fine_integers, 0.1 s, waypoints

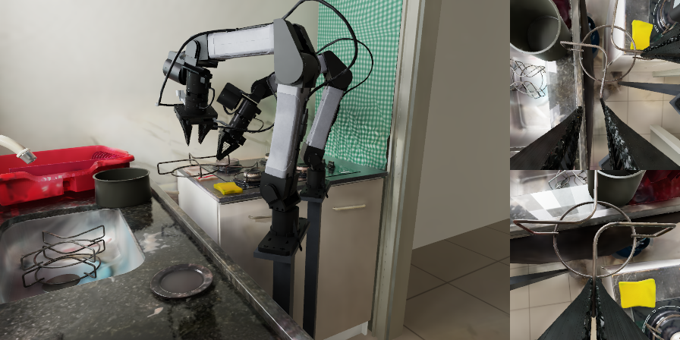R 285 -52 135, 42 35 -84, 63 -78 -1, 5. L 288 103 209, 26 -26 -93, -69 -73 1, 33. Camera -186 922 348, 33 -91 -23, -94 -34 0
28498,-5198,13526,-26739,-9390,-7837,513,28831,10301,20881,27439,-10939,5160,3333

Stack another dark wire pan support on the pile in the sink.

29404,-2774,15591,-25468,-10778,-8418,0,28338,10320,20875,27428,-11031,5146,3356
